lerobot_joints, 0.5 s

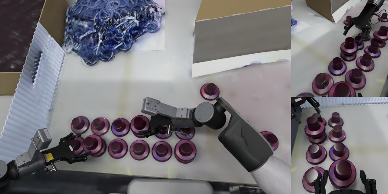R joints 22 26 -44 -102 7 37 47, 365 88 98, 12 78 -62, 99 -15 0, 70. L joints 58 50 -34 -113 -28 4 -53, 278 304 100, 47 -63 -61, -80 -60 0, 70. Camera 124 -2 860, 40 11 -91, 4 -99 -10
{"right_j1.pos": 22.1, "right_j2.pos": 25.6, "right_j3.pos": -43.7, "right_j4.pos": -101.6, "right_j5.pos": 6.9, "right_j6.pos": 37.2, "right_j7.pos": 46.9, "right_grip.pos": 100, "left_j1.pos": 58.4, "left_j2.pos": 50.0, "left_j3.pos": -34.4, "left_j4.pos": -113.2, "left_j5.pos": -28.4, "left_j6.pos": 4.3, "left_j7.pos": -52.7, "left_grip.pos": 100}

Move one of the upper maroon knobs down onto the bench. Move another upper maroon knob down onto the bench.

{"right_j1.pos": 22.6, "right_j2.pos": 22.2, "right_j3.pos": -45.7, "right_j4.pos": -97.7, "right_j5.pos": 5.6, "right_j6.pos": 36.0, "right_j7.pos": 45.5, "right_grip.pos": 1, "left_j1.pos": 54.1, "left_j2.pos": 52.1, "left_j3.pos": -27.6, "left_j4.pos": -112.6, "left_j5.pos": -27.5, "left_j6.pos": 5.4, "left_j7.pos": -48.9, "left_grip.pos": 0}
